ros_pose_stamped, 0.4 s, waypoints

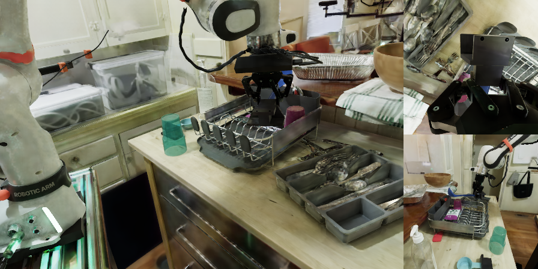R 628 -17 198, 15 11 -98, -71 70 -3, 46. Camera 177 -650 486, 31 85 -43, 92 -39 -10
pose: {position: {x: 0.6284, y: -0.0172, z: 0.1983}, orientation: {x: -0.387, y: 0.918, z: 0.021, w: 0.088}}
gripper: {position: 0.0462}

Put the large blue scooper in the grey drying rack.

pose: {position: {x: 0.6381, y: 0.0716, z: 0.1784}, orientation: {x: -0.517, y: 0.843, z: 0.037, w: 0.146}}
gripper: {position: 0.0055}
